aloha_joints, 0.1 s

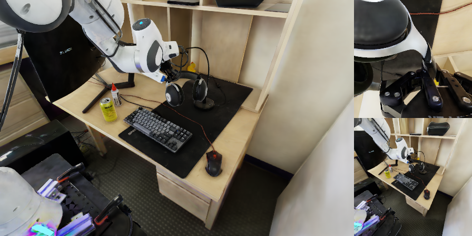R joints -19 28 21 -113 -25 172 25, 745 40 200, 55 8 -83, 6 99 13, 18. Camera 91 -471 621, 62 45 -65, 58 -81 -2
[-0.338, 0.490, 0.363, -1.966, -0.440, 3.007, 0.428, 0.21]

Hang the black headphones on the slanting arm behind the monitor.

[-0.775, 0.448, 0.854, -2.028, -0.150, 2.893, 0.038, 0.00]
